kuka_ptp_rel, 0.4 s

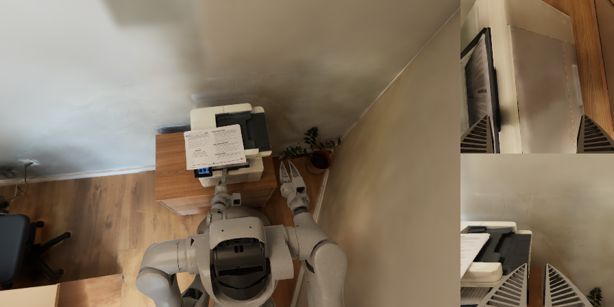R joints -128 3 8 -164 5 -18 6, 339 -259 423, 93 0 -37, 0 -100 1, 22. L joints 94 -4 26 -121 108 11 -34, 365 26 175, 71 -13 -69, -68 9 -73, 118. Camera -5 8 1465, 38 -2 -93, -10 -100 -2

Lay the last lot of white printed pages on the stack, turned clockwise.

R: GRIP(24.0)
L: PTP_REL {A1 -8.94, A2 -1.79, A3 -2.35, A4 5.55, A5 -2.15, A6 -1.75, A7 -5.41}
L: GRIP(119.4)
